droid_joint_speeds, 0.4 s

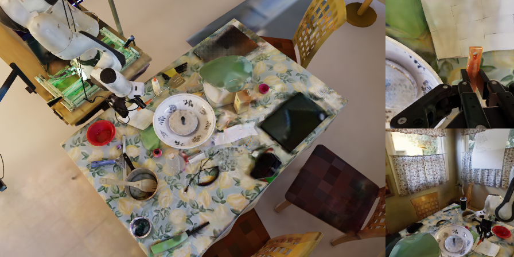R joints -73 24 53 -163 -28 176 -80, 360 18 114, 8 29 -95, -100 7 -6, 16. Camera 1058 -374 1369, -29 33 -90, 75 66 0

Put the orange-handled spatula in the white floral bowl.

[0.06, 0.01, -0.01, 0.08, 0.01, -0.07, 0.02, 1.00]
